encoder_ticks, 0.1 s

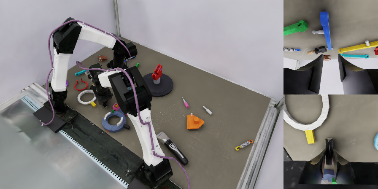R joints 70 124 89 -25 1 0, 163 156 26, 15 46 -88, 94 -34 -2, 18. L joints -20 113 79 -56 -18 83, 365 261 58, 11 29 -95, -97 24 -4, 36. Camera -230 -399 776, 54 42 -73, 60 -80 -1
2849,3453,3055,1759,2056,2046,18,1818,3333,2952,1408,1841,2994,36

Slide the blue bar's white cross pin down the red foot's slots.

2850,3470,3081,1764,2072,2050,0,1818,3334,2949,1387,1843,2999,36
